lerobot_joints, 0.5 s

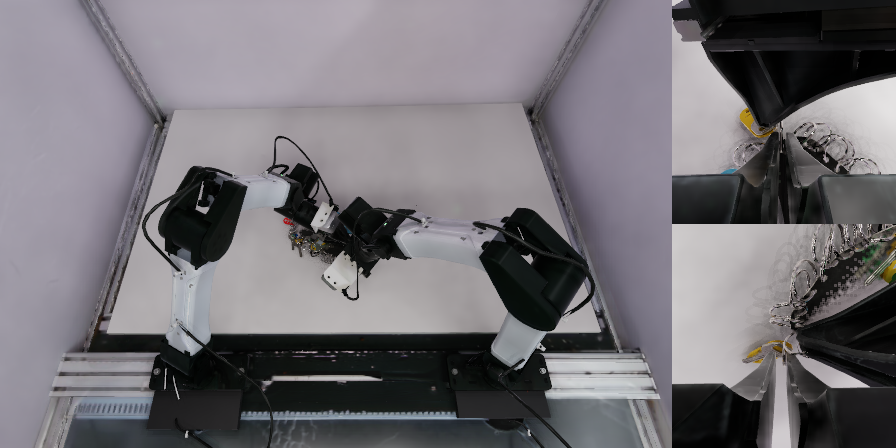R joints 48 101 58 -25 -2 -93, 279 -38 44, 22 31 -93, 57 73 38, 3. L joints -27 126 76 -34 73 95, 290 -10 46, -41 -87 -28, -87 46 -19, 2. Camera -115 -1 853, 49 3 -87, 0 -100 -3
{"right_j1.pos": 47.8, "right_j2.pos": 101.4, "right_j3.pos": 58.1, "right_j4.pos": -25.1, "right_j5.pos": -2.3, "right_j6.pos": -92.8, "right_grip.pos": 4, "left_j1.pos": -27.4, "left_j2.pos": 126.1, "left_j3.pos": 76.2, "left_j4.pos": -34.4, "left_j5.pos": 73.3, "left_j6.pos": 94.9, "left_grip.pos": 2}

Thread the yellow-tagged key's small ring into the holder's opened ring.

{"right_j1.pos": 47.8, "right_j2.pos": 101.1, "right_j3.pos": 57.9, "right_j4.pos": -24.5, "right_j5.pos": -2.9, "right_j6.pos": -93.0, "right_grip.pos": 0, "left_j1.pos": -27.4, "left_j2.pos": 126.3, "left_j3.pos": 76.3, "left_j4.pos": -34.8, "left_j5.pos": 73.0, "left_j6.pos": 94.9, "left_grip.pos": 0}
